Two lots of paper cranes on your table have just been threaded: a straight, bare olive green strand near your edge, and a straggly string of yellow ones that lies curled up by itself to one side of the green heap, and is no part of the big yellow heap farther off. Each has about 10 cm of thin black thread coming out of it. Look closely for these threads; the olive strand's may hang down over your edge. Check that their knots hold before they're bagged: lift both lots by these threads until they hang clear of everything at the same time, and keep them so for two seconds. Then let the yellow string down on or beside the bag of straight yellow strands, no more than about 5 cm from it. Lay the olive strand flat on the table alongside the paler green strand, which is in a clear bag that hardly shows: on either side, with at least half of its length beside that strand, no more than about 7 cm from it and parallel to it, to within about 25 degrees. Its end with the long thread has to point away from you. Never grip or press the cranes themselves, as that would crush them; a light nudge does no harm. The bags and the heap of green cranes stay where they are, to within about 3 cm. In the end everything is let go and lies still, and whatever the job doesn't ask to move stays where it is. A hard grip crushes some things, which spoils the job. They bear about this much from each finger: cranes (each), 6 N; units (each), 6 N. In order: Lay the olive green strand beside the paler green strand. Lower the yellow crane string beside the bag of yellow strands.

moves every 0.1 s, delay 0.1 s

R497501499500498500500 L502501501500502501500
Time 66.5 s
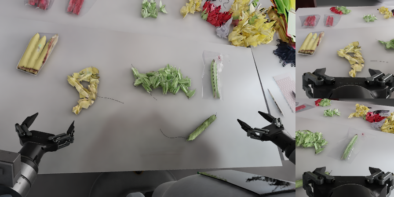C566 R627651303473561575594500535103e639602156 L462651292515558580598499482104e490616150

R494501498500495500500 L504501503499505501500
R487504495499490499484 L508504506498510502484e458487499
R483505493498486499484e531481508 L511505508498513503484e447485502
R476506491498481499470e540478514 L515509509496519505469
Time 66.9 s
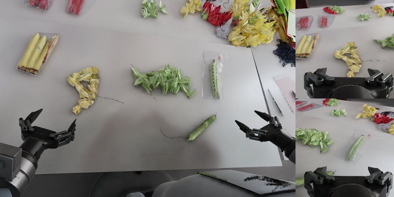C566 R623651302465561571590499544095e644600158 L465651294522559578596501472095e479614151

R471509488498477498479 L518510512496523506478
R467510487498477499472 L517509515496524507472
R464509486498477499482 L519511514495525506482
R459508486498478499481 L519511515496525507482e434480546
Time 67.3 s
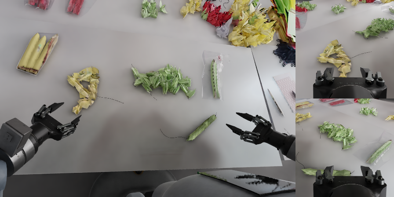C566 R610654297446563555571499571062e659593166 L473654298541566563581506442062e454610161

R456508486499480499489 L517512515496525507490e438476552
R453510485499481499493 L518512515496525506493
R451511484499481498500 L517513516496525506500
R453513485499481496500 L517514515496525507500
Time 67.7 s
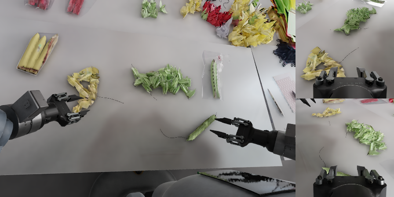C566 R592658291434565536548500588048e671592180 L482659304554573541553509416048e430601183

R456515486499481495500 L516514516496524507500
R461517487499480494500 L516513517496524507500
R465519489498480493500 L515514518496525507500
R473517492498483493500 L517512520497524506500
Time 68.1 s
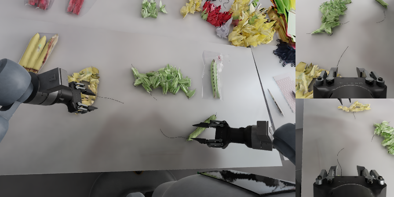C566 R575665284432571515521499598047e680595201 L490665309557581515517506402047e420598211

R478513495499486495500e498519542 L518512520497523506500e515518565
R485509497500491497500 L515510517497519505500e512506556
R490506499500494498500 L510509514497515505500
R495503499 L506507509498510503500
